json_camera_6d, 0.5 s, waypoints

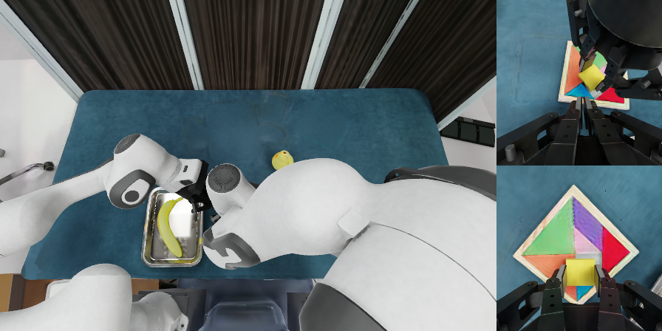R -47 161 847, 1 41 91, -87 45 -20, 32. L -104 120 837, 57 53 64, -14 82 -56, 3. Camera 877, 0 -40 -92
{"right": {"position": [-0.047, 0.161, 0.847], "rotation": [0.491, 0.791, -0.365, -0.871, 0.450, -0.196], "gripper": 0.032}, "left": {"position": [-0.104, 0.120, 0.837], "rotation": [0.813, -0.225, -0.537, -0.140, 0.820, -0.555], "gripper": 0.003}}

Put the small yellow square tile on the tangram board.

{"right": {"position": [-0.047, 0.160, 0.844], "rotation": [0.498, 0.789, -0.361, -0.867, 0.455, -0.201], "gripper": 0.000}, "left": {"position": [-0.062, 0.105, 0.848], "rotation": [0.639, -0.089, -0.764, -0.360, 0.843, -0.399], "gripper": 0.000}}
